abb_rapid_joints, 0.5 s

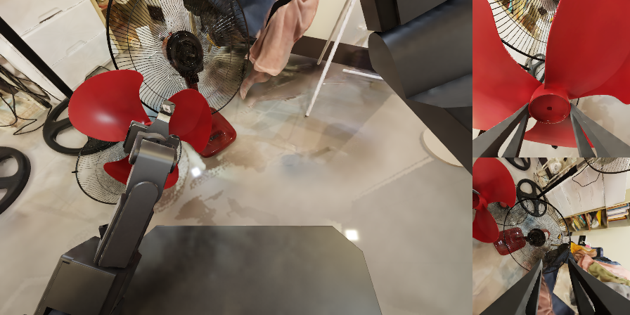R joints -80 4 36 -74 -32 68 62, 653 82 704, 50 65 -57, 61 21 77, 40. L joints 1 -15 -18 118 -26 5 -77, 508 247 367, 72 41 -55, 1 -81 -58, 63. Torso joints 326. Base. Camera 219 23 756, 50 0 -87, 0 -100 0
T_ROB_R: MoveAbsJ [-79.9,4.1,36.4,-74.0,-32.2,68.0,61.9], vmax, fine, tool0;
T_ROB_R: g_MoveTo 40.4;
T_ROB_L: MoveAbsJ [1.4,-15.2,-17.7,118.0,-26.4,4.9,-77.2], vmax, fine, tool0;
T_ROB_L: g_MoveTo 63.3;
Set_torso [325.8];
Set_base [0.0,0.0,0.0];

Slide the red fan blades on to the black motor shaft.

T_ROB_R: g_MoveTo 39.9;
T_ROB_L: MoveAbsJ [17.9,-2.5,-28.8,113.7,-47.8,-23.3,-89.4], vmax, fine, tool0;
T_ROB_L: g_MoveTo 22.5;
Set_base [0.0,0.1,-0.1];
